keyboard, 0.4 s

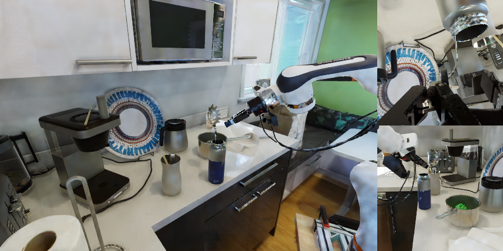R 167 280 744, -83 55 0, -18 -27 -95, 44. Camera 550, 0 36 93, 100 1 0

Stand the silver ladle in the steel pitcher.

> a20 f18
